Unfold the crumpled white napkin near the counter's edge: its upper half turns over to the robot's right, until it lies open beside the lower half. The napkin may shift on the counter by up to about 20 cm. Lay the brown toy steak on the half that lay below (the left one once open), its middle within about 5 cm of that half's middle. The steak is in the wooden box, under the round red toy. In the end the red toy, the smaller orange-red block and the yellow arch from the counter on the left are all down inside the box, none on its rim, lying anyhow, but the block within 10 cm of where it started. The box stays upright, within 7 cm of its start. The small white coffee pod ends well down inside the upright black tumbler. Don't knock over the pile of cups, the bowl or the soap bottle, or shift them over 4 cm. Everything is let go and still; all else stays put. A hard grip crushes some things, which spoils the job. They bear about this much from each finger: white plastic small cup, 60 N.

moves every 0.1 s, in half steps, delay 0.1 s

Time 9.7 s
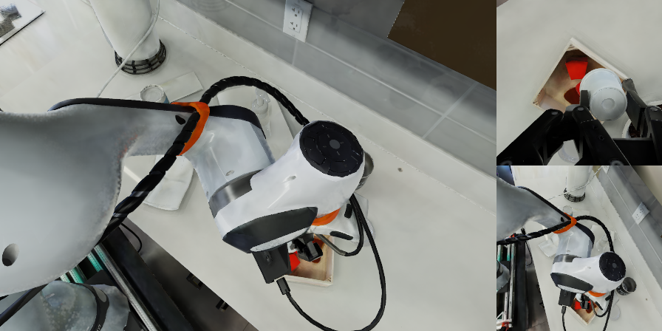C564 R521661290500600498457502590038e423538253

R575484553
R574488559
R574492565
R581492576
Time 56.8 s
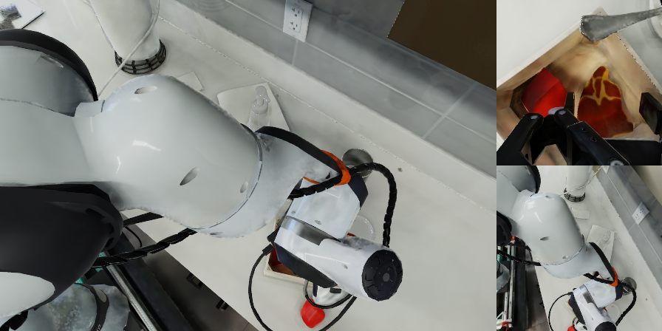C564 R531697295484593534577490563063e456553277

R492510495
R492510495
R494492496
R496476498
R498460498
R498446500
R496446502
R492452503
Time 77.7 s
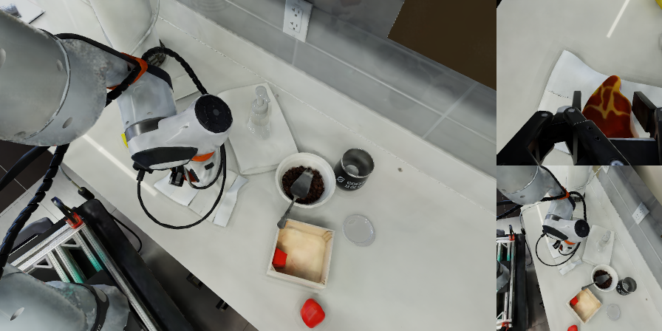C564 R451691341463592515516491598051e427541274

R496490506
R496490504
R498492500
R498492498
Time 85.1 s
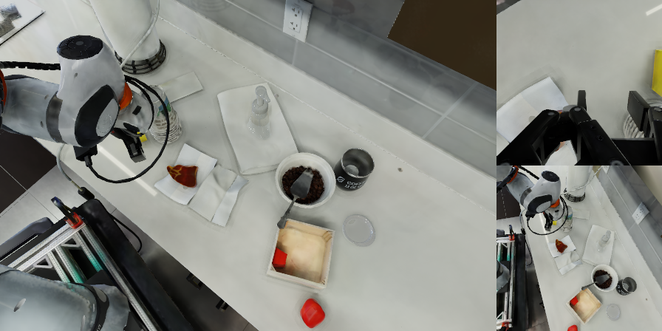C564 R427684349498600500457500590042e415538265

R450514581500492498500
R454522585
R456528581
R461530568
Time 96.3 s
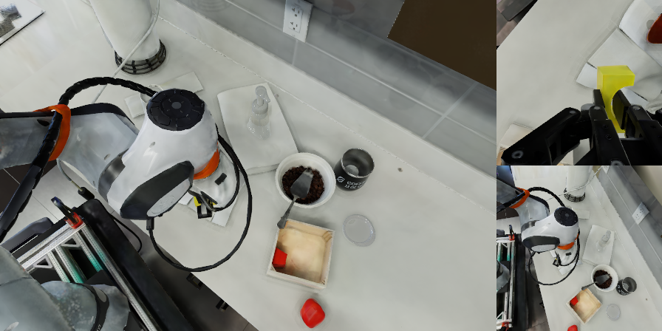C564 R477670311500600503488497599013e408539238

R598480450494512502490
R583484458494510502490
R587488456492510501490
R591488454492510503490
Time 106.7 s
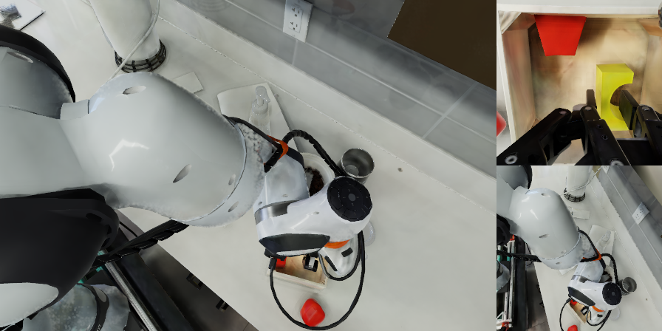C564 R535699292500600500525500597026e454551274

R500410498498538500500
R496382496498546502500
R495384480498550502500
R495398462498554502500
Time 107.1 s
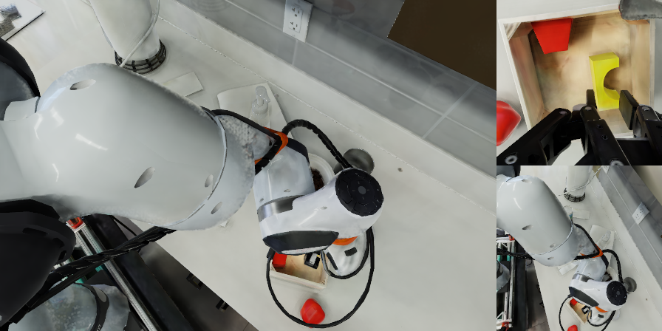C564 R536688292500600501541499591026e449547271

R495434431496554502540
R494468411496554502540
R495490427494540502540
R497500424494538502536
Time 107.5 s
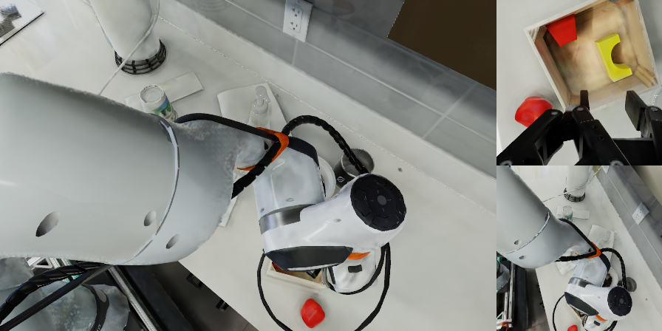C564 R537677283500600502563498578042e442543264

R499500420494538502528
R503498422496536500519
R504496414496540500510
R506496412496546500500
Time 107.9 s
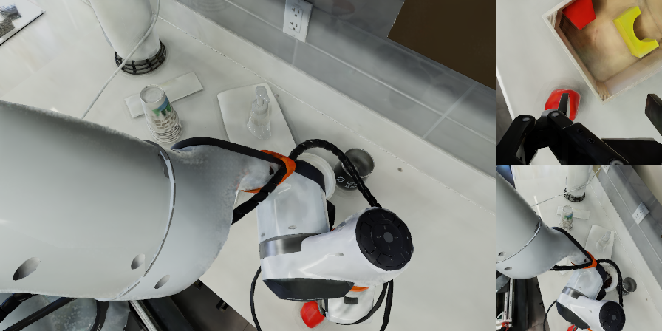C564 R536677272499600502576499565073e442542261

R506508418496542500500
R507520428496534500500
R506526442496526498500
R511526461496518498500
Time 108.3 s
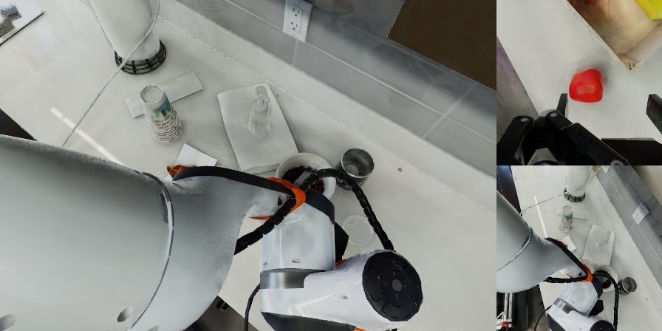C564 R536678260499600502586500550074e442542259

R514532475494512498500
R517536485494508498500
R519538489494506496500
R521538489494504496500
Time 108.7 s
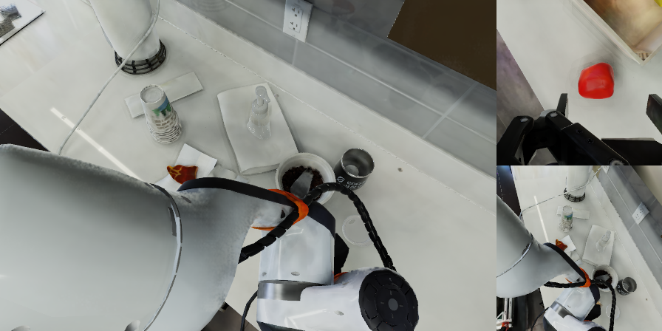C564 R535681257498600502589501546074e443542259

R521536489494502496500
R519534491
R519532489
R519530489
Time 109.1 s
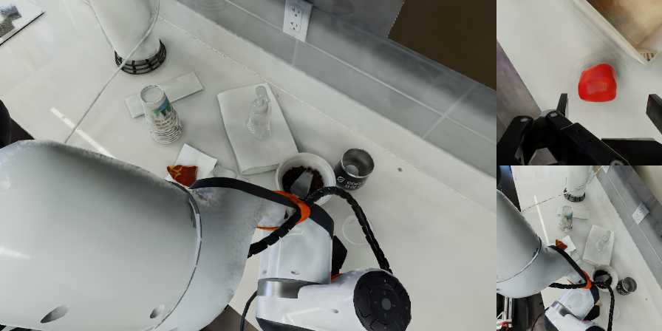C564 R535685257499600502589501545074e446544261

R519524489
R519518489
R519512491
R519510491
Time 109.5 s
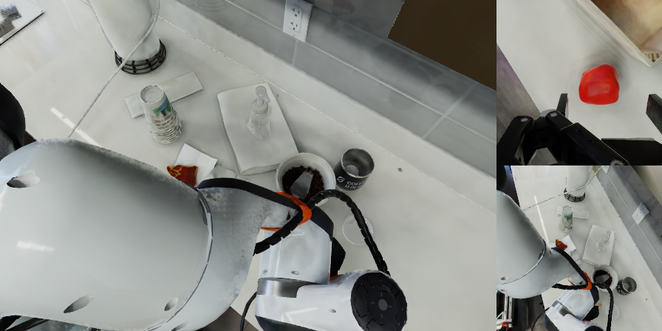C564 R535687257499600501589501545074e447544262

R517508493
R514506495
R512504499
R510500499
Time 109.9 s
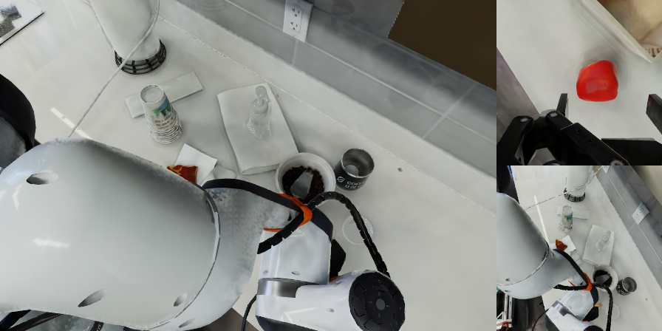C564 R536688256500600500589500545074e448545262

R506498500
hold
hold
hold
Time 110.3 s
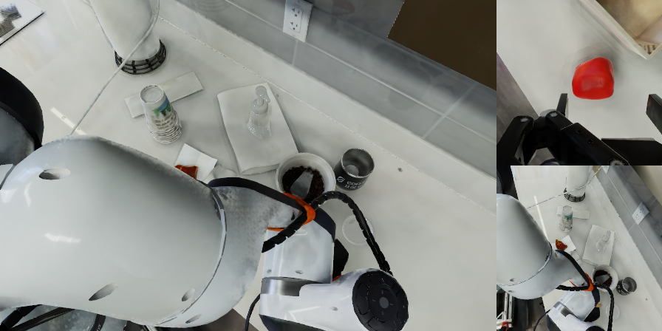C564 R538688256500600499589500545074e449546263

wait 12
R488510503
R480522505
R478534504
R482544505
R494536500
R500538494
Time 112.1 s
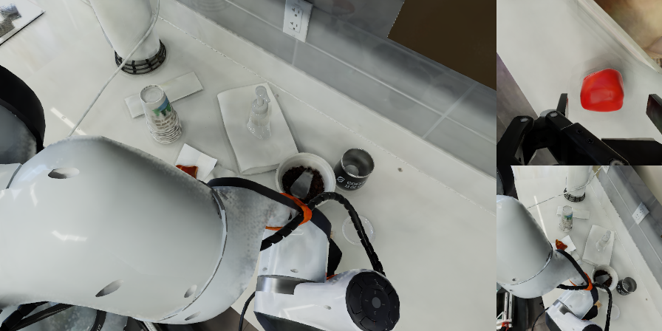C564 R534691257498600501589501545074e450546263

R507536492
R507536492
R507530492
R509528493
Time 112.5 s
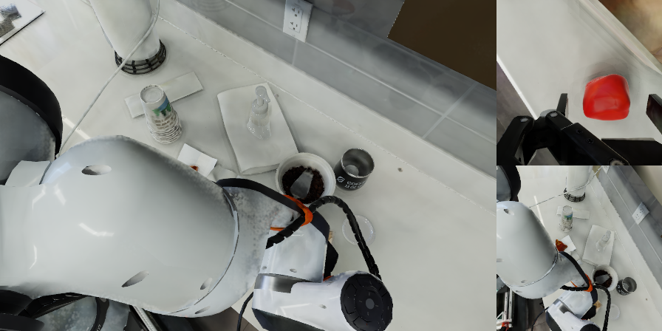C564 R533695257498600501589501545074e452547265

R508526495
R510528495
R511530493
R511526493
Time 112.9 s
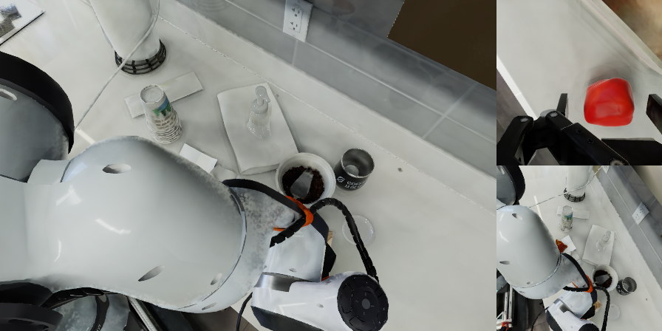C564 R533697257498600501589501545074e454548266

R511520493
R513514493
R513510493
R513510493
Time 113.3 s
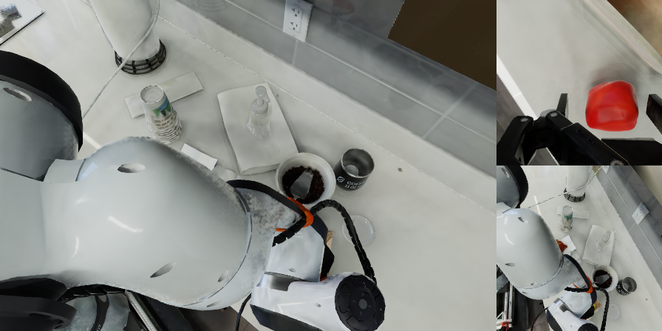C564 R533699257498600501589502545074e455549266

R513510493
R510510495
R506508496
R504504498
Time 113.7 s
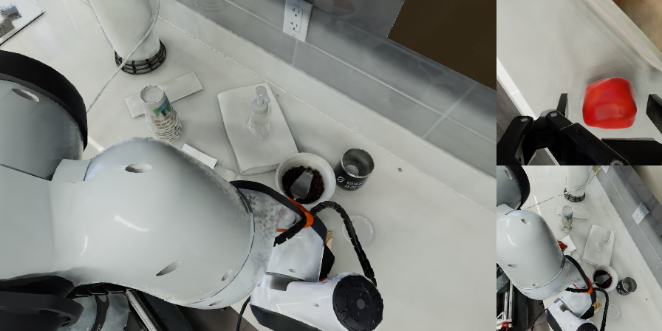C564 R534700256500600500589500545074e456550267

hold
hold
hold
hold
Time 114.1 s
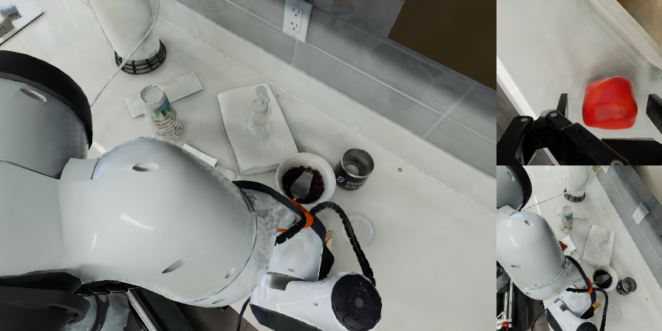C564 R534701256500600499589500545074e457550267

hold
hold
hold
R498500500502500502460
R498500500502500502460
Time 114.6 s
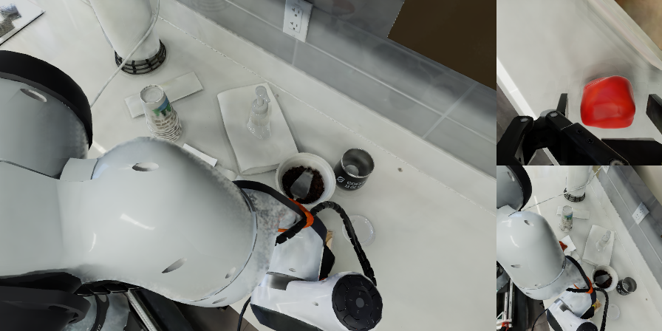C564 R535700256501600500589500545073e457550267

R498500500502500502460
R498500502500500502460
R496500504500500502460
R496500504500500502460
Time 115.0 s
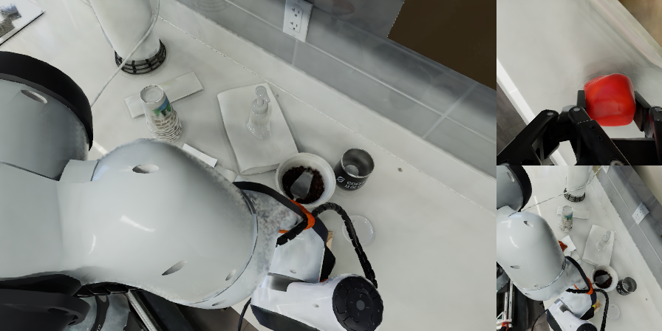C564 R535700256501600500589499545043e457550267

R496500504500500502460
R496500502500500502460
R496500502500500502460
hold
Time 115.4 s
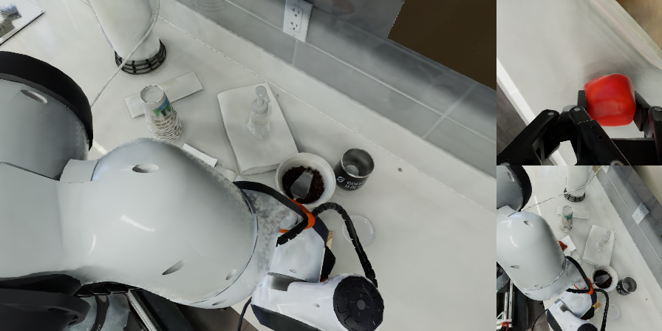C564 R535700256500600500589500545042e457550267

hold
hold
hold
R500470500500508500490
R500442500500514500490
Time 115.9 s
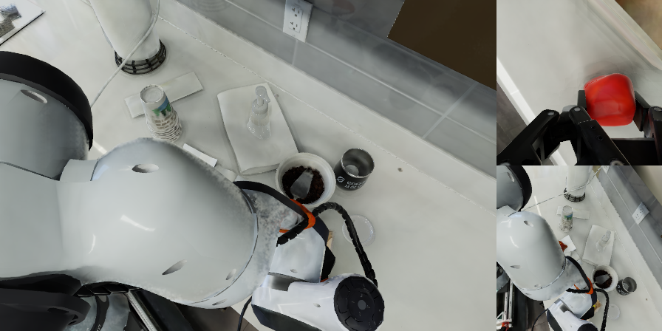C564 R534700256499600500589500545042e456550266

R500402500500524498490
R500370502500530498490
R494358524502536496490
R487360543504540496490
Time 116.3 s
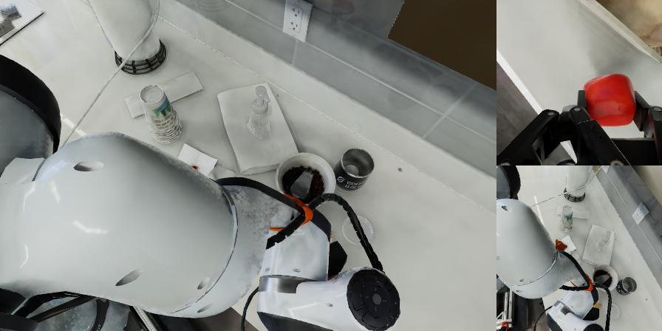C564 R536690255499600498594502535042e450546264

R483400571506538496490
R480440591506534496490
R480474591504528498490
R480496585500524500490
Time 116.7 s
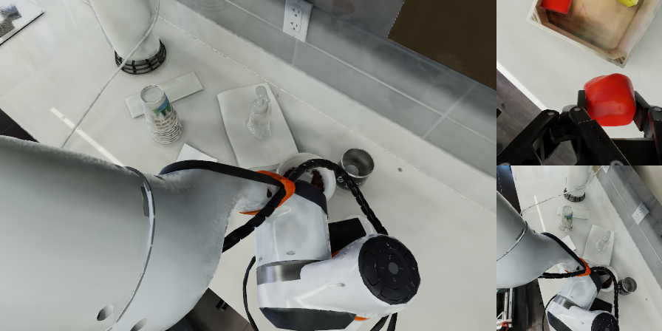C564 R535675265500600500598500518042e439541258

R481504573500522500490
R486504559500520498490
R489504547500518498490
R492504530500514498490
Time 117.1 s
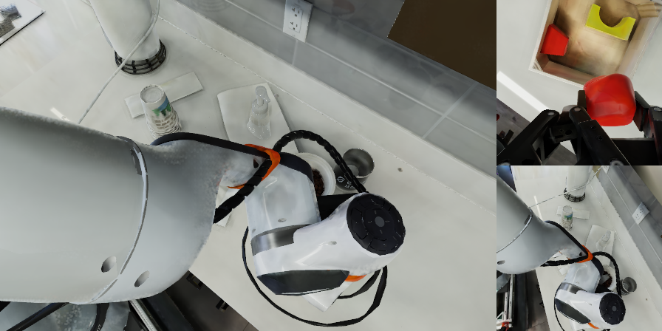C564 R533675276499600500600501507042e438541260

R495512520500508498490
R497518514
R497522514
R499524516
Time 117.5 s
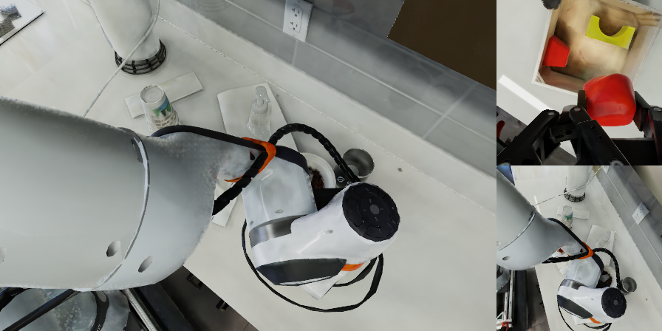C564 R533676279499600500600501504042e438541261

R501524518
R503524520502504496490
R505522518502504494490
R507518517502504494490
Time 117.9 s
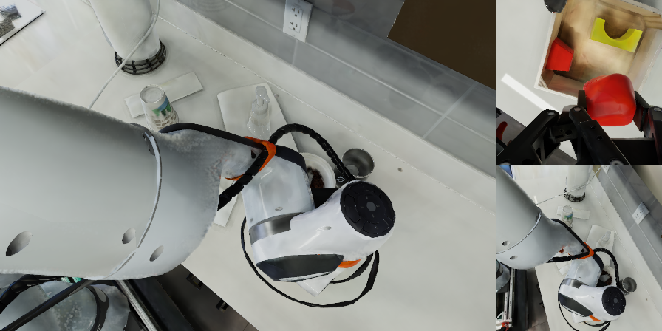C564 R531678280497600499600503504042e440542262

R507512513502504494490
R507508511502504494490
R509506511502504494490
R509504511503504492490
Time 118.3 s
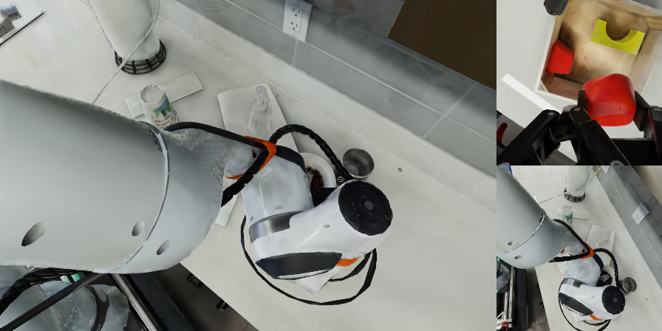C564 R531680280497600499600503504042e441542263

R509504511503504492490
R505506510502502494490
R500506506
R498504502
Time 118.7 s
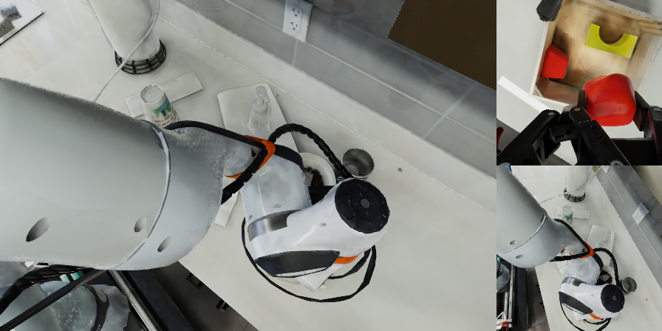C564 R533680281500600499600500503042e441542264

hold
hold
hold
hold
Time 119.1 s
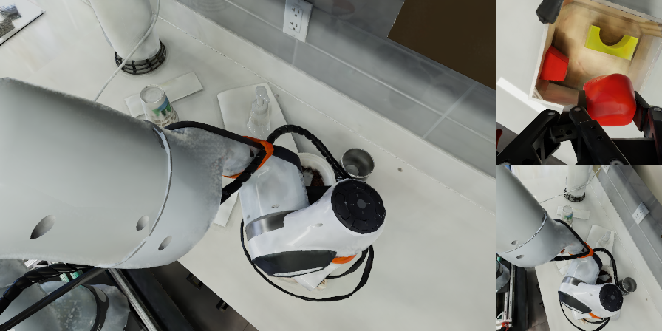C564 R532680282500600500600500503042e441542264

R502516500
R502536500
R502552500
R502560500
R504558500
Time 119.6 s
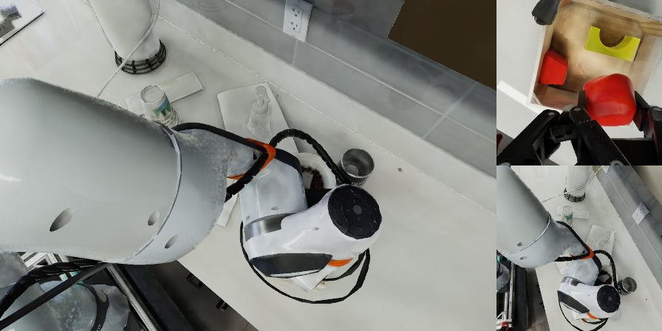C564 R532684282501600501600499501042e443543266

R504544500
R506534498
R506526498
R508522499
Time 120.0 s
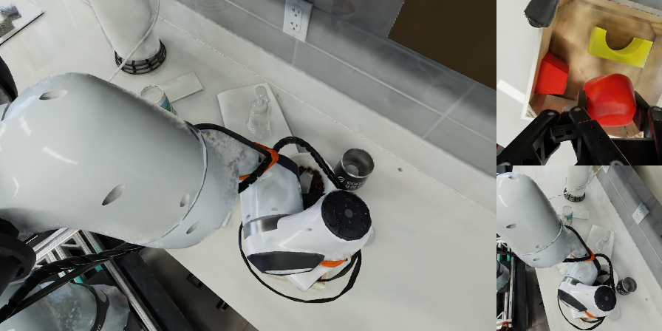C564 R532691282501600499600499501042e446546270

R508522499
R508524499
R508524499
R508522499
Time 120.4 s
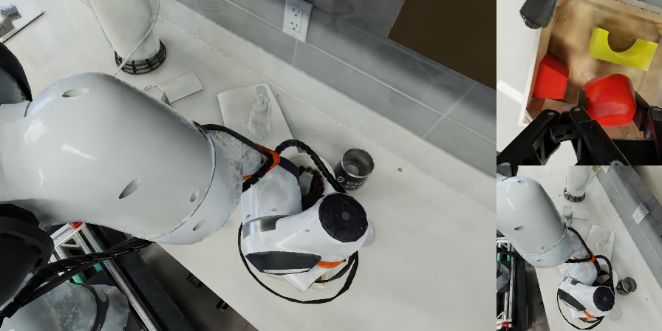C564 R532693282501600500600499501042e448547272

R508516499
R510510499
R510506499
R510502499
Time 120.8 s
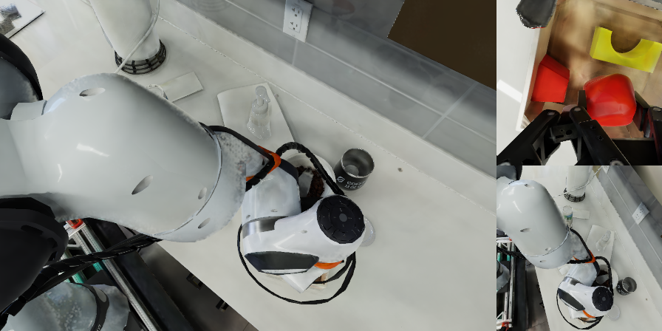C564 R531695282501600499600499501042e449548273

R510502501502496502519
R510502501502496502519
R510502501502496502519
R506502500500498502512
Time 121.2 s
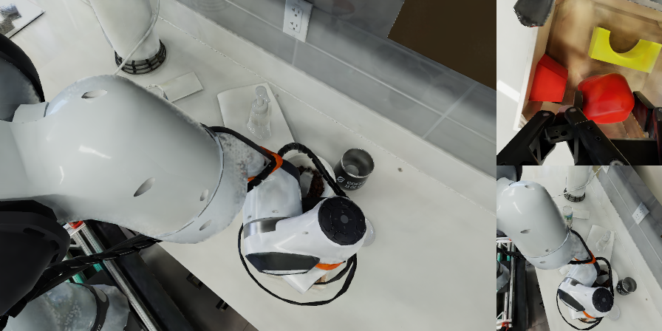C564 R532695282501600500600499502053e450548273

hold
hold
hold
R496500500
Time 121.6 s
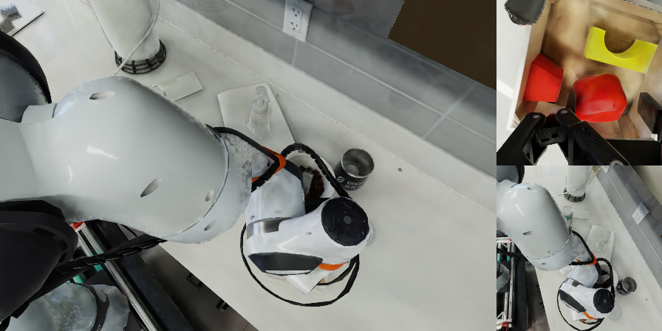C564 R533696282501600500600499503061e451548273

hold
hold
hold
hold
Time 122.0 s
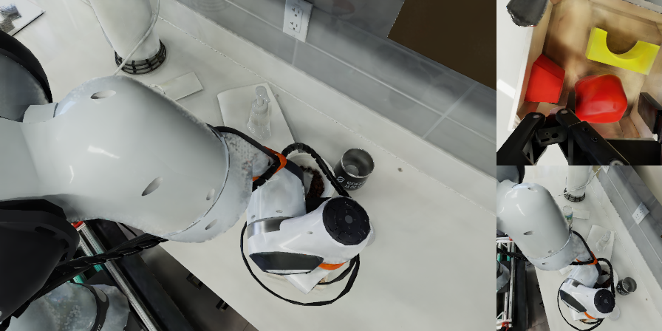C564 R533696282500600500600500503061e451548273

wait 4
R500464498
R500432500
R494388498500500500524
R488356501502500498524
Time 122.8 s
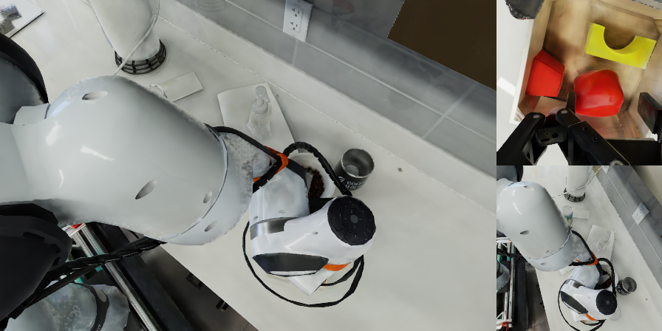C564 R534693281499600499600501503062e449547271

R470340494504500498521
R457336487504502498512
R449358485
R445382486
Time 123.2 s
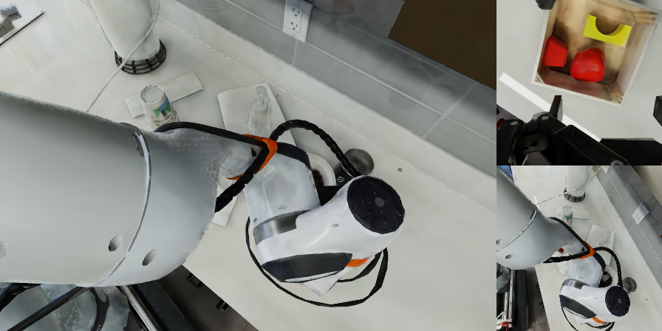C564 R533671278499600498600501503085e437541259

R452428493
R464466500
R474492502
R480504503
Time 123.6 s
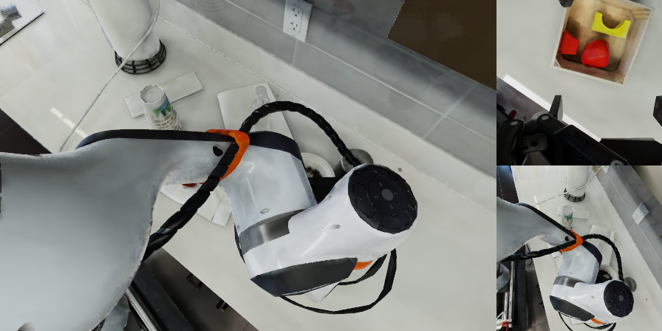C564 R529659276499600500600501502085e427538249

R484506503
R488504503
R490502505
R493498508
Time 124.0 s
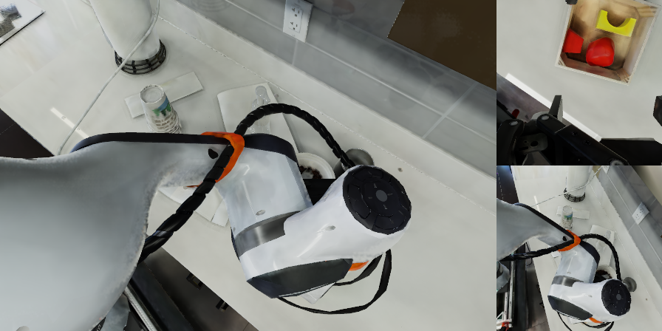C564 R528660276498600499600502502085e426538249

R497496508
R501498508
R504500506
R504502504
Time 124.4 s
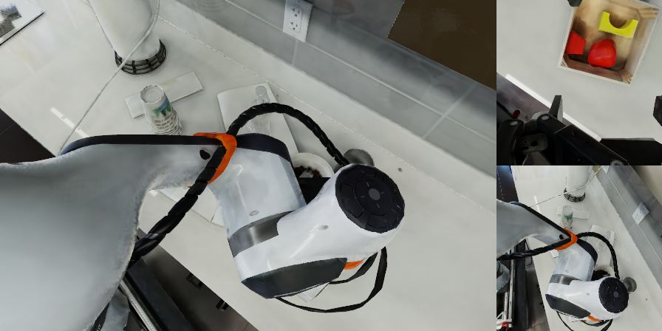C564 R527659276499600500600501502085e425538247

R504502502
R504502500
hold
hold
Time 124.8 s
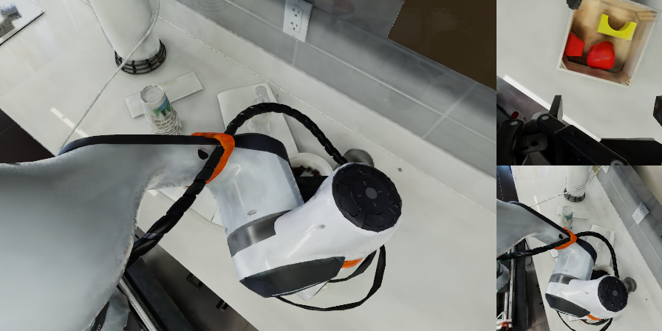C564 R527659277500600500600500502085e425538247

hold
hold
hold
hold
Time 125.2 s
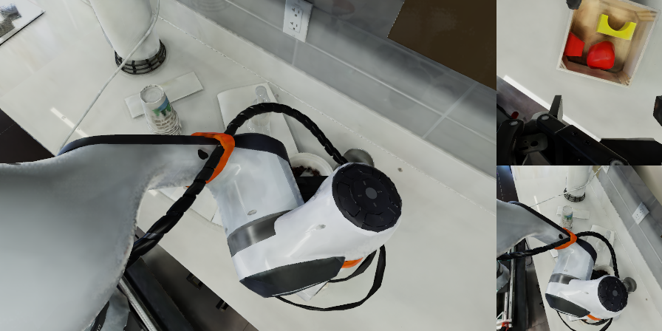C564 R527659277500600500600500502085e425538247

hold
hold
hold
hold
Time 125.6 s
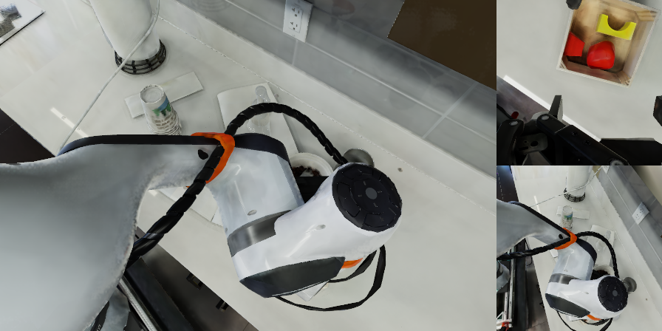C564 R527659277500600500600500502085e425538247

hold
hold
hold
hold
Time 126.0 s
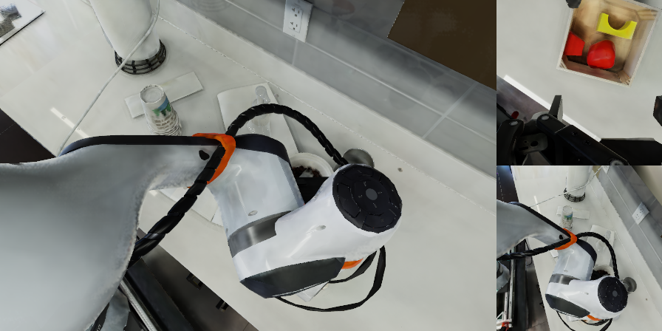C564 R527659277500600500600500502085e425538247

hold
hold
hold
hold
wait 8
done
